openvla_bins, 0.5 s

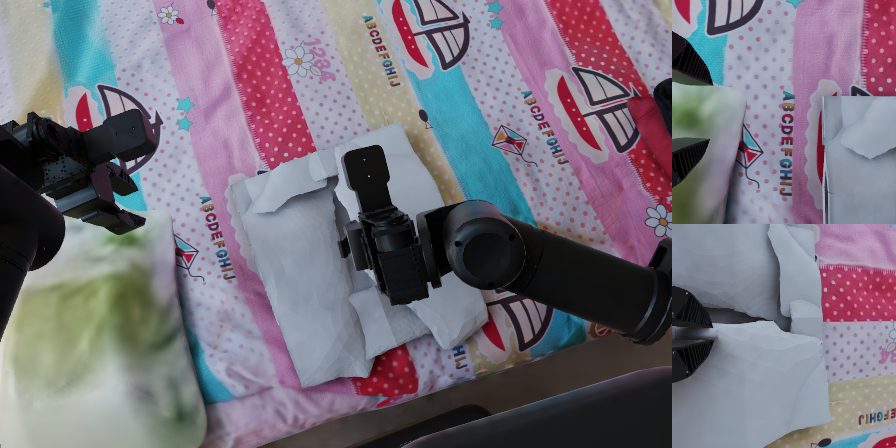R 39 6 881, -14 -13 98, 95 -28 10, 10. L -297 -26 860, 20 24 95, 32 90 -29, 45. Camera 929, 0 -31 -95

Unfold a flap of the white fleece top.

162 125 148 128 128 128 0 128 128 128 128 128 128 123
